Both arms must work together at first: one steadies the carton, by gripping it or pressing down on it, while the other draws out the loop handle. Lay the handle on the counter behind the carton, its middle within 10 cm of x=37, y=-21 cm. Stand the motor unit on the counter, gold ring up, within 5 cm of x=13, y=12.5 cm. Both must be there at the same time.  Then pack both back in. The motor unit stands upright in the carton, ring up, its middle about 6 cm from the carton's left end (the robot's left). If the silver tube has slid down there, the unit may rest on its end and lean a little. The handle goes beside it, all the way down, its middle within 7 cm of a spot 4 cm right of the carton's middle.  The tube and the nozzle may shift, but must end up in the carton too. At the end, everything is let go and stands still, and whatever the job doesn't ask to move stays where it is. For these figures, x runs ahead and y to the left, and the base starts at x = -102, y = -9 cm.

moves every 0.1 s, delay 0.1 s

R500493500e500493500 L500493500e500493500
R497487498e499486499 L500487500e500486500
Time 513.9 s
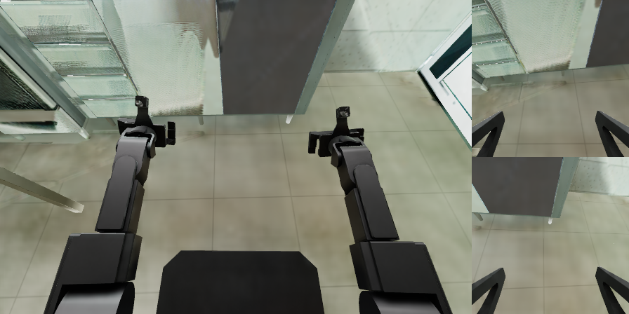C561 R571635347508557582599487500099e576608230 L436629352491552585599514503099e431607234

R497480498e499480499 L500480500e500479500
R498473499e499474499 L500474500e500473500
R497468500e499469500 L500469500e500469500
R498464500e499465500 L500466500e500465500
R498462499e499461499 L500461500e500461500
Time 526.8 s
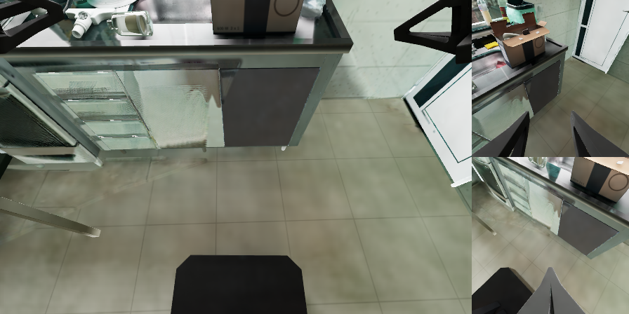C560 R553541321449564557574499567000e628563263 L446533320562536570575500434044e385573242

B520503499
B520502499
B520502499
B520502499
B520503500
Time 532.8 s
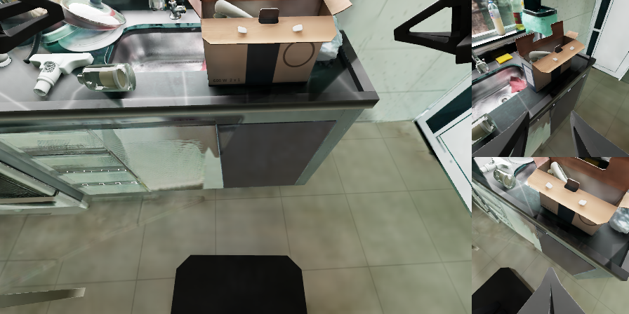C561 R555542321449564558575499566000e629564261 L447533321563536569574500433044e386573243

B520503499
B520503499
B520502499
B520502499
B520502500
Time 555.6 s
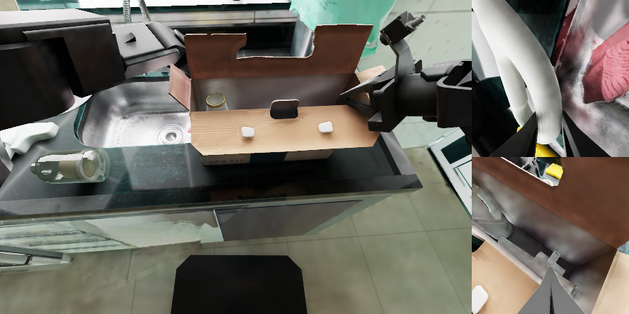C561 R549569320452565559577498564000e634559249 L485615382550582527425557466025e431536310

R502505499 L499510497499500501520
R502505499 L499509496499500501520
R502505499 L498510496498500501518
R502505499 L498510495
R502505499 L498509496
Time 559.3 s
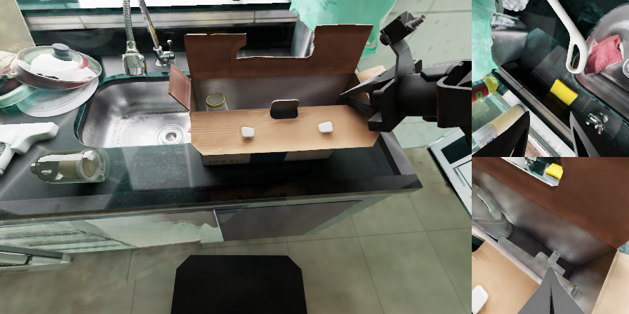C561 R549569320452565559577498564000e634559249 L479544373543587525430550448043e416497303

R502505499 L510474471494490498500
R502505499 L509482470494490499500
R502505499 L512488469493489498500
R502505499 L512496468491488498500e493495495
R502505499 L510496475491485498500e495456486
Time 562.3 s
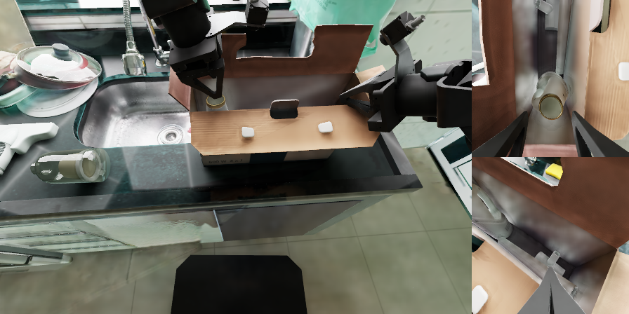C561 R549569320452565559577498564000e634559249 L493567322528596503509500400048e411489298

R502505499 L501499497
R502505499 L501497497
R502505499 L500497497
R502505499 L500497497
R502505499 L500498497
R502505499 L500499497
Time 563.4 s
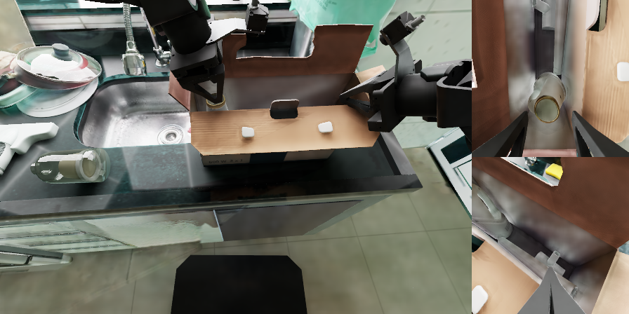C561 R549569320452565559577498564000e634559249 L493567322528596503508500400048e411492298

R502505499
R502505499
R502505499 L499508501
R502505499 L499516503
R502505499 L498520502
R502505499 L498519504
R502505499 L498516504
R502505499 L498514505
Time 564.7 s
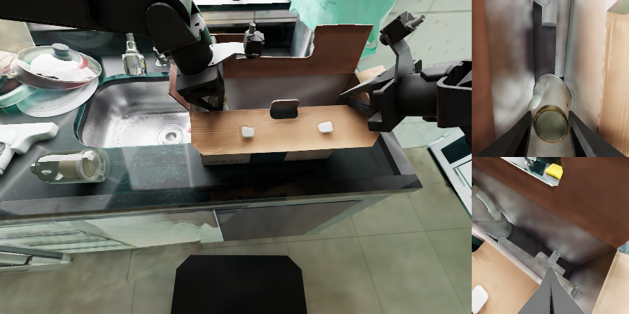C561 R549569320452565559577498564000e634559249 L493575322529596503507501400039e411497300

R502505499 L499503502499499501462
R502505499 L499503501499499501462
R502505499 L501493502501500501490
R502505499 L504484504503500501490
R502505499 L505470505504500501490
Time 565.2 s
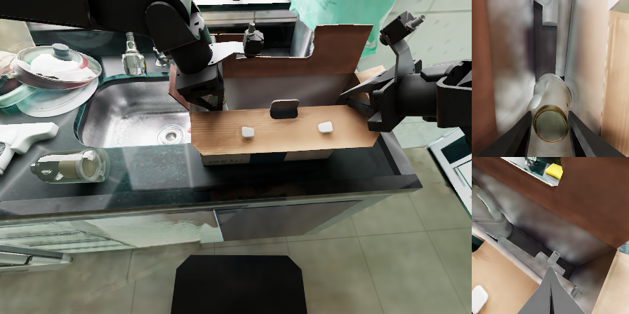C561 R549569320452565559577498564000e634559249 L492575323528596503508501400039e411496300

R502505499 L507457504504501500490
R502505499 L508446506505501498463
R502505499 L509440505506502497466e494476488
R502505499 L509439505506502497466e493477487
R502505499 L508441504505501496466
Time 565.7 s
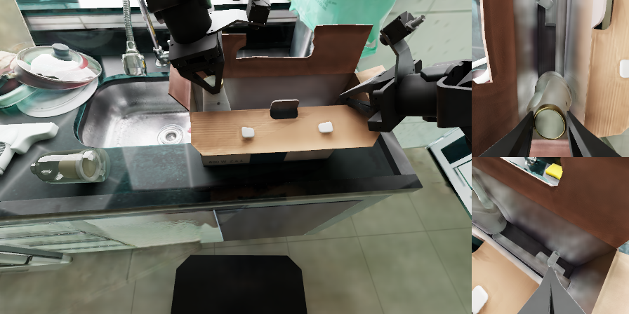C561 R549569320452565559577498564000e634559249 L493560323525597502509500400035e411489297

R502505499 L505441505505501497490
R502505499 L504440505505500497490
R502505499 L504440508506499497490
R502505499 L504440509506500497490
R502505499 L504440508506500497490
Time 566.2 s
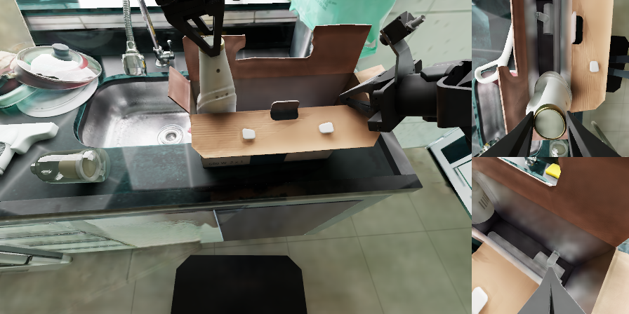C561 R549569320452565559577498564000e634559249 L493542322525597502507500400035e410481293

R502505499 L505440508506499497490
R502505499 L505438507506499497490
R502505499 L504437506506500497490
R502505499 L497434501504500497490e500466476
R502505499 L490431496503500496490e497465470
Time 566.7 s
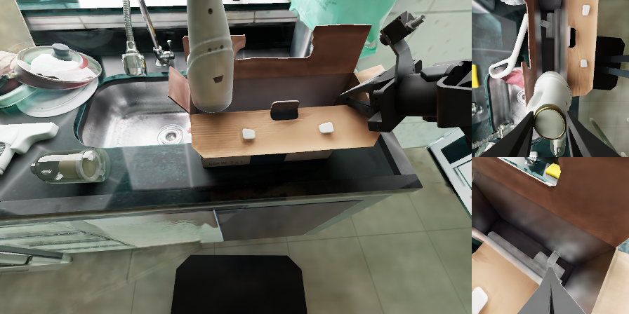C561 R549569320452565559577498564000e634559249 L492521322526597500507498400035e410472288

R502505499 L491449500505499498490
R502505499 L497471505505498497490
R502505499 L500485503503499498490
R502505499 L501486501503499498490
R502505499 L501486501503499498490
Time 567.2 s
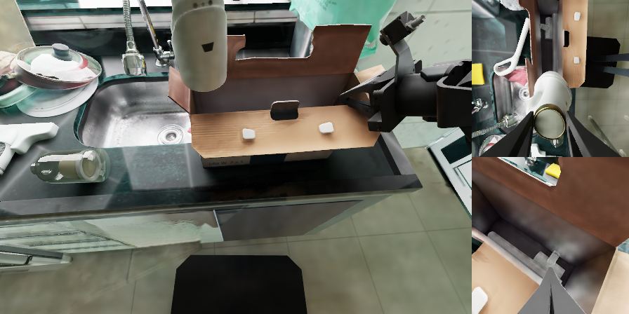C561 R549569320452565559577498564000e634559249 L490512321525597502507500400035e410466282

R502505499 L501485501503500498490
R502505499 L501485501503500498490
R502505499 L501487500502499498490
R502505499 L500492499
R502505499 L500496499
R502505499 L500498500
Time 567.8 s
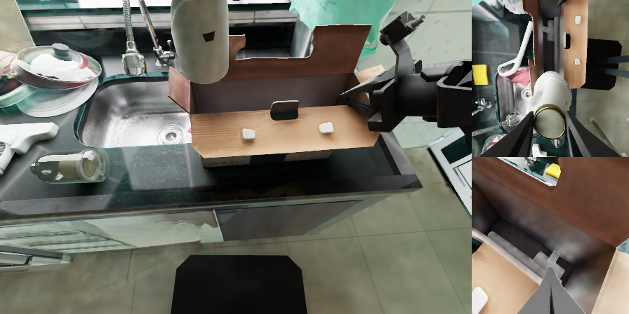C561 R549569320452565559577498564000e634559249 L490509322527596504508502400035e407466280

R502505499 L501498500
R502505499 L501498500
R502505499 L501498500
R502505499
R502505499
R502505499 L486498496502500500490
R502505499 L471498493503500499490
R502505499 L461499489503500499490
R502505499 L475503491e484495479
R502505499 L480504489502501501490e488492479
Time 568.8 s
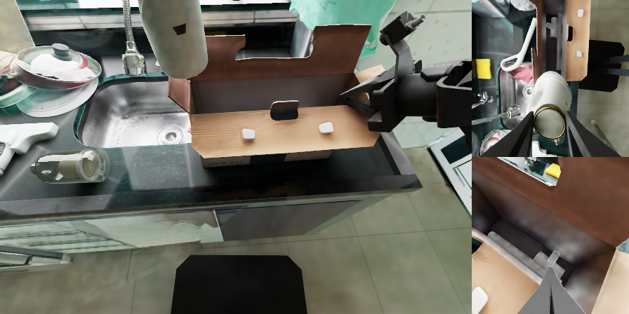C561 R549569320452565559577498564000e634559249 L478507321531595508510505401035e399468274

R502505499 L473503488502501502490
R502505499 L463505486502501500490
R502505499 L473506492
R502505499 L476507491e489497479
R502505499 L475508488501502502490e489496476
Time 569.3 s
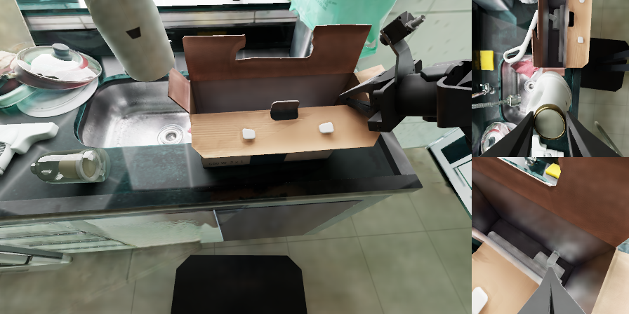C561 R549569320452565559577498564000e634559249 L465507316532594511509509401035e389470262

R502505499 L465507487
R502505499 L466517487
R502505499 L472526487498500501490
R502505499 L482526487497501501490
R502505499 L489533489496501502490e492510495
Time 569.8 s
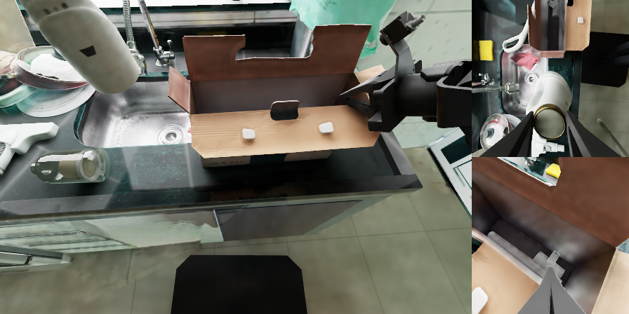C561 R549569320452565559577498564000e634559249 L451512312532594513511510401035e382474254

R502505499 L492542491495501502490e494511501
R502505499 L492546489493502503490
R502505499 L494546489493502502490
R502505499 L495547490494502503490
R502505499 L496546489494502502490
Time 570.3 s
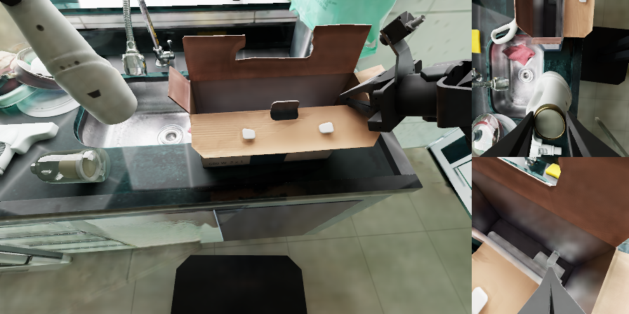C561 R549569320452565559577498564000e634559249 L446530311530595510512507401035e378481253

R502505499 L498532489495502502490e494517505
R502505499 L498532489495502502490e494518506
R502505499 L499536491497502501490
R502505499 L497543489495502502490
R502505499 L500531488495503501490
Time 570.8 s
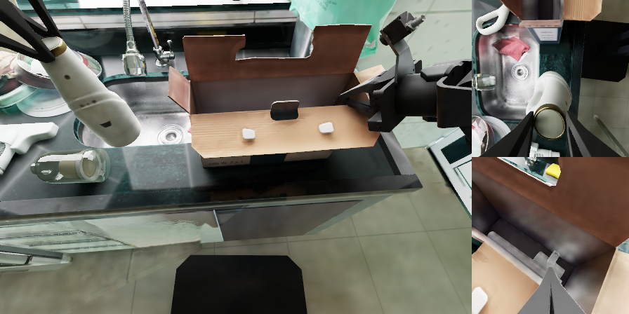C561 R549569320452565559577498564000e634559249 L444544311528596508512504401035e376488255

R502505499 L501531488496503501490
R502505499 L501536489497502501490
R502505499 L500546486495502501490e495523507
R502505499 L502532485495503501490e496519505
R502505499 L505529487496502500490
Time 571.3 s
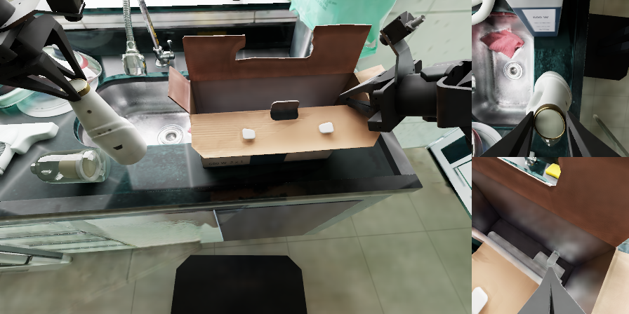C561 R549569320452565559577498564000e634559249 L442559309527596504512501401035e375494258

R502505499 L507530491
R502505499 L505541489498503501490
R502505499 L507537487497503500490
R502505499 L507529489498503501490
R502505499 L508521491499503501490
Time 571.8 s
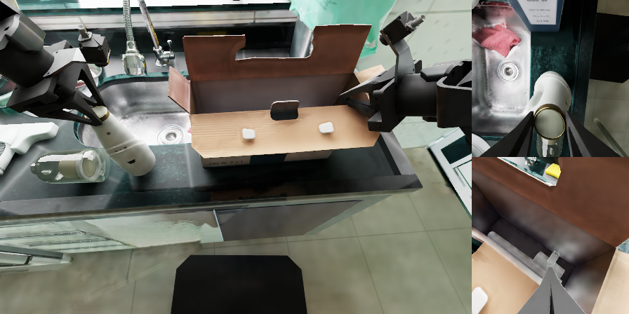C561 R549569320452565559577498564000e634559249 L443572311527596508514505401035e375500260

R502505499 L508517490498504501490
R502505499 L509512488497505500490
R502505499 L507509488497504500490
R502505499 L506507489498503500520
R502505499 L506507489497503501520
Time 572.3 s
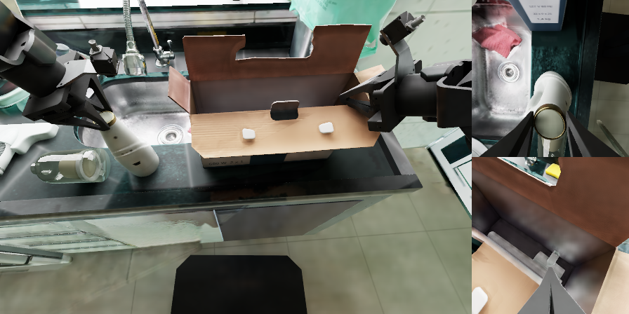C561 R549569320452565559577498564000e634559249 L444574311528596508513505401035e375501261

R502505499 L505507489497504501518
R502505499 L505508488497504501500e500505503
R502505499 L504507490497502501500
R502505499 L502505493
R502505499 L501502495
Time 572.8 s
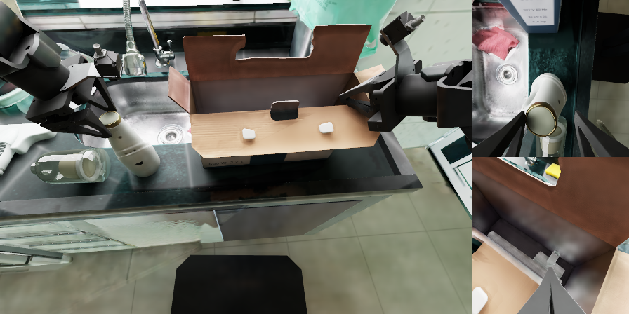C561 R549569320452565559577498564000e634559249 L445575309528596507511504401053e375501262

R502505499 L501493498
R502505499 L500484500498501500500
R502505499 L501476505499501499500
R502505499 L499471511501499499500
R502505499 L497480512
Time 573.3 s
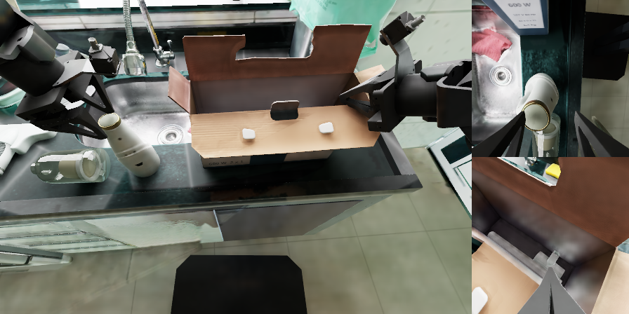C561 R549569320452565559577498564000e634559249 L446569307528596501508499400053e375500262

R502505499 L496489512502497500500
R502505499 L496494509
R502505499 L497494508
R502505499 L497494508
R502505499 L497494508
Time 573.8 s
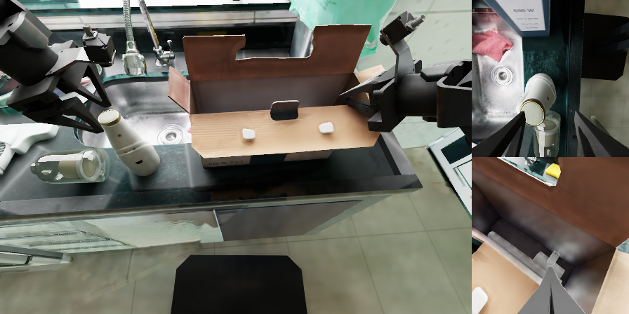C561 R549569320452565559577498564000e634559249 L445568308528596501509499400053e376499262

R502505499 L498494506
R502505499 L499496504
R502505499 L500497502
R502505499 L500498501
R502505499
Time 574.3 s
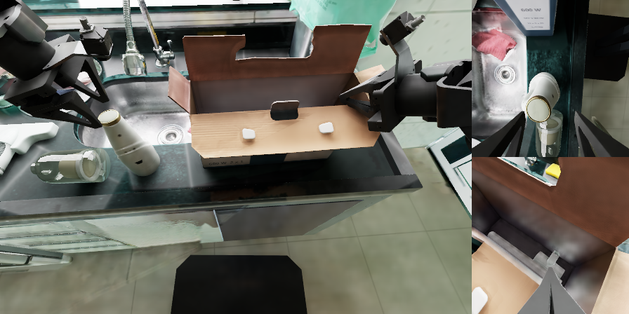C561 R549569320452565559577498564000e634559249 L445567309528596503510500400053e376499262

R502505499
R502505499
R502505499 L498504507
R502505499 L495509513
R502505499 L495516511
R502505499 L497522503
R502505499 L498523497
R502505499 L499521496
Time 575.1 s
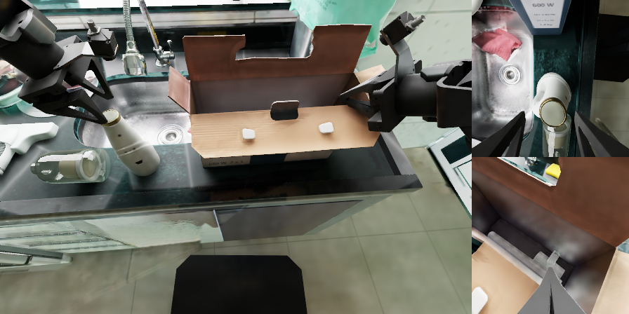C561 R549569320452565559577498564000e634559249 L444573314529596505510502401053e377500265

R502505499 L499518496
R502505499 L499516496
R502505499 L499512496
R502505499 L499508496
R502505499 L499506496499500500460
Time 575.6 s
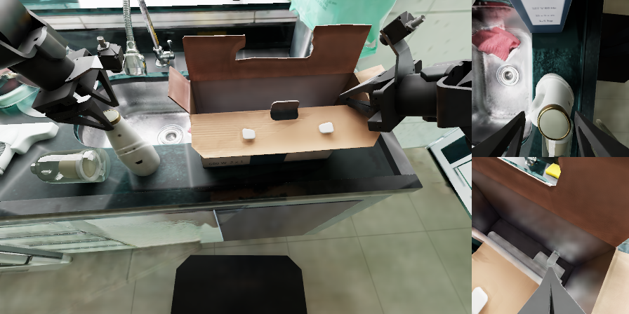C561 R549569320452565559577498564000e634559249 L444576314529596504510502401053e377502266

R502505499 L499506496499501500460
R502505499 L499507496498500501462
R502505499 L498507496498500501466
R502505499 L499506496498500500466
R502505499 L499506496498500500466
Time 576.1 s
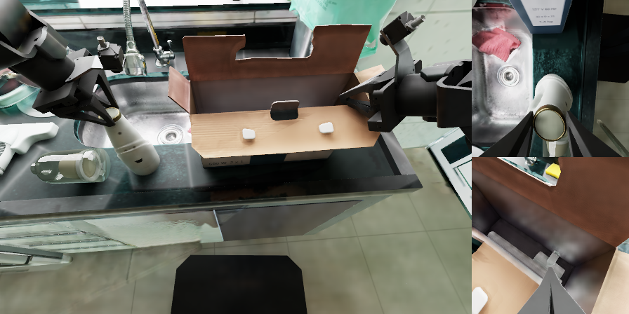C561 R549569320452565559577498564000e634559249 L444576314529596505510502400035e377501265

R502505499 L499494496
R502505499 L499482496
R502505499 L499460499
R502505499 L500440503503500500490
R502505499 L504429509507500498490e496482483
R502505499 L505431506507501498490e497484484
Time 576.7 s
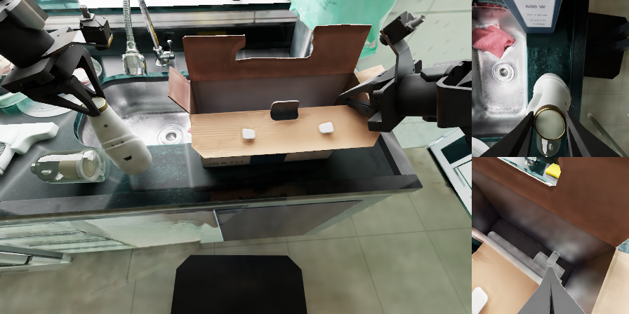C561 R549569320452565559577498564000e634559249 L444560312526597500510497401034e377496263

R502505499 L508435503507501497490
R502505499 L509433504509501498490
R502505499 L512432503508501497490
R502505499 L514433503508501497490
R502505499 L513433505509501498490
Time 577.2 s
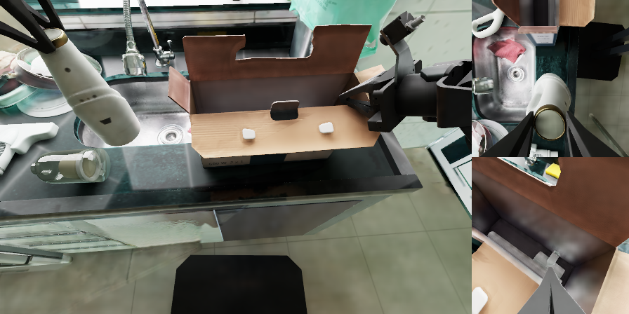C561 R549569320452565559577498564000e634559249 L448532311529596504510501400034e378487258

R502505499 L511432505509500497490e511465490
R502505499 L518439506508500497490e516461494
R502505499 L522447507506499499490
R502505499 L530467507
R502505499 L533478507502500500490
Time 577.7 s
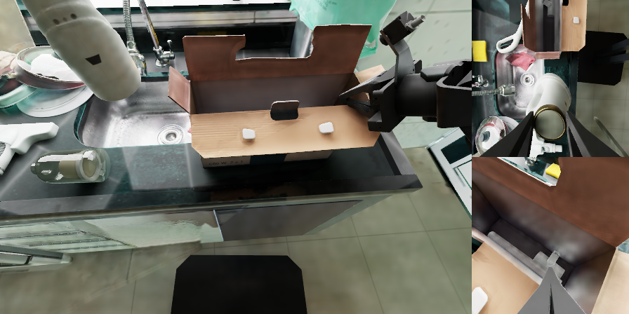C561 R549569320452565559577498564000e634559249 L457510314531595510510507401034e386473259

R502505499 L530482505e525470507
R502505499 L532484505502501499490e527468507
R502505499 L532486507502499502490
R502505499 L537489507500500500490
R502505499 L524490504
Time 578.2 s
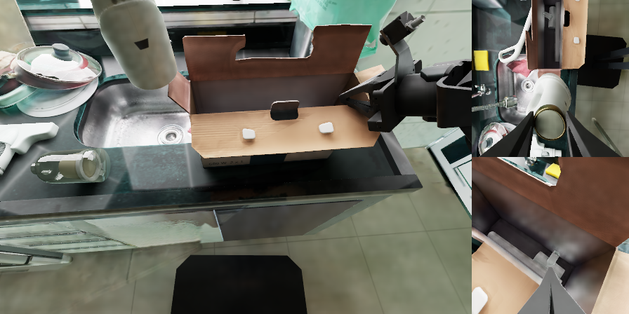C561 R549569320452565559577498564000e634559249 L474508316528596508510505401034e398462266

R502505499 L523491506501500499490
R502505499 L529492508500499499490
R502505499 L540492507499501499490
R502505499 L529492503
R502505499 L522495505500500499490
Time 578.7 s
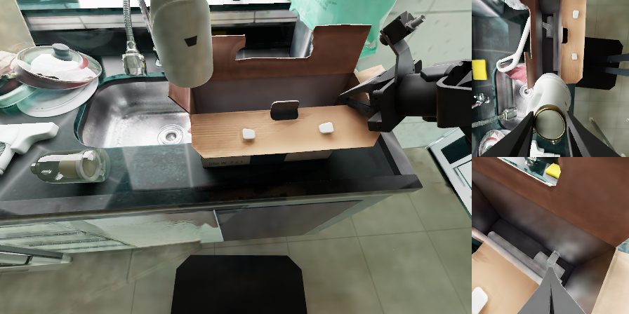C561 R549569320452565559577498564000e634559249 L488509318526596505509503400034e411457274

R502505499 L523497507
R502505499 L529499506
R502505499 L519497502
R502505499 L506500503
R502505499 L501501504
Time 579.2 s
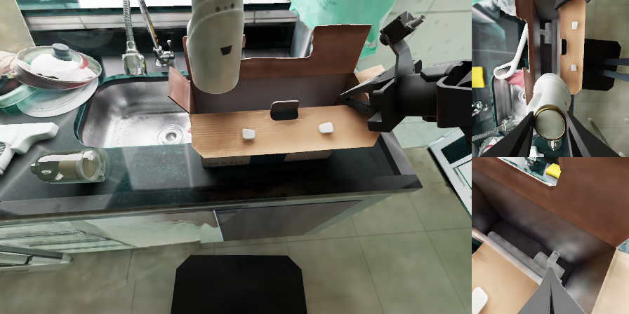C561 R549569320452565559577498564000e634559249 L497512319526597504509502400034e418456278

R502505499 L500505502
R502505499 L500506499
R502505499 L499505498
R502505499 L500503497
R502505499 L499503498
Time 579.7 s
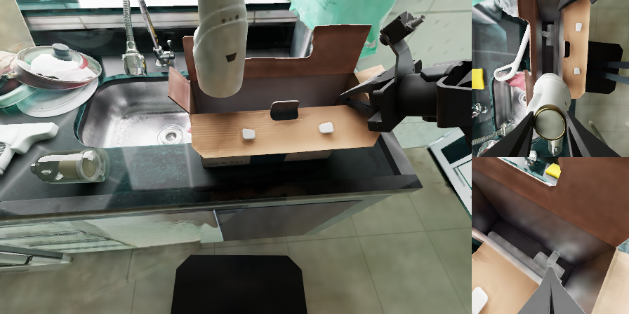C561 R549569320452565559577498564000e634559249 L497516320527596504510502400034e418457280

R502505499 L499503499500500499490e494507504
R502505499 L499503499e494507504
R502505499 L500499497
R502505499 L500494498
R502505499 L500492498
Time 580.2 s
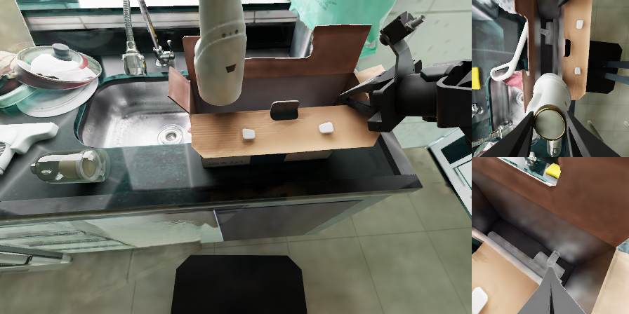C561 R549569320452565559577498564000e634559249 L497520320526597503510500401034e417459282

R502505499 L500492498
R502505499 L500492498
R502505499 L500492498
R502505499 L500492499
R502505499 L500494499
R502505499 L500495499
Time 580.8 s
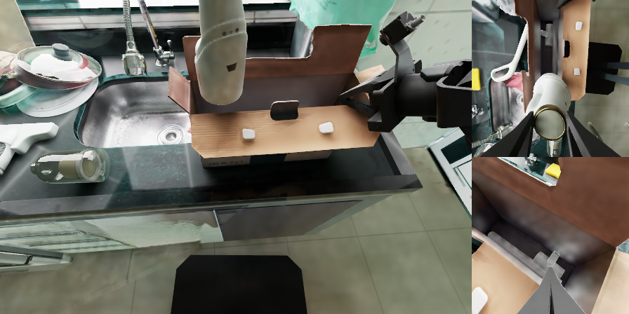C561 R549569320452565559577498564000e634559249 L497519320527596504510501401034e417460282

R502505499 L500496500
R502505499 L500497500
R502505499 L500498500
R502505499
R502505499
R502504499
R502505499 L500503501499500499490
R502505499 L499506502
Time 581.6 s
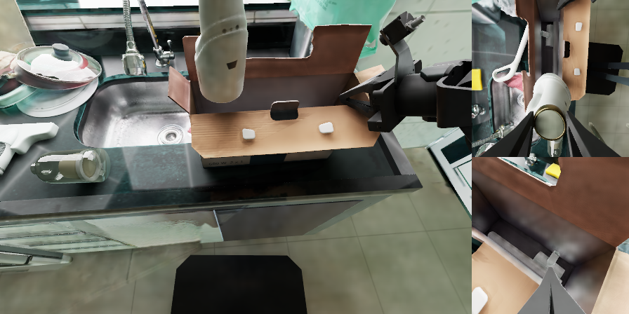C561 R549569320452565559577498564000e634559249 L497518320528596505510502401034e416460281

R502505499 L499511502
R502505499 L499516501
R502505499 L499519500497500500490
R502505499 L498521499496500500490e496514511
R502505499 L497521499497500501490e495515511
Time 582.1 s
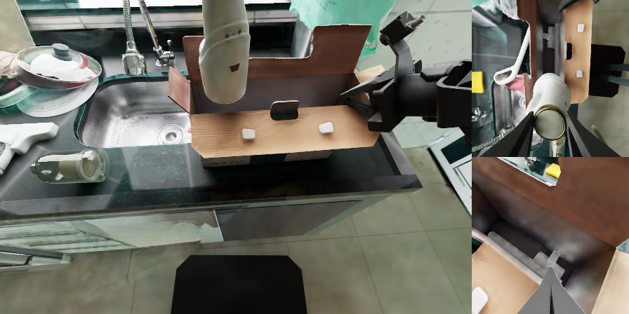C561 R549569320452565559577498564000e634559249 L497523321529596505510503401034e415462283

R502505499 L498521497497500500490
R502505499 L499529497497500500490
R502505499 L499538498496501500490
R502505499 L497533497495500501490
R502505499 L497534496496500501490
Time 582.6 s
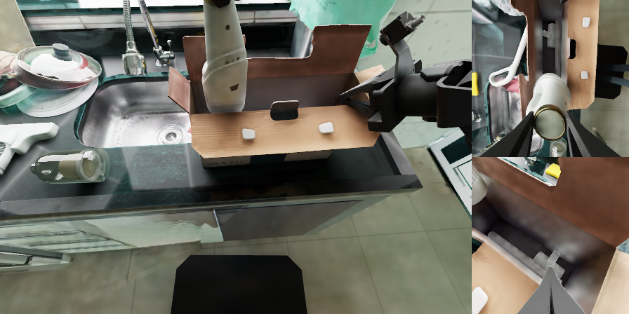C561 R549569320452565559577498564000e634559249 L496533321529596503510500400034e414468287

R502505499 L499535498
R502505499 L499530497496499501490e498520514
R502505499 L497536495495500502490e498524515
R502505499 L500537496
R502505499 L501527496
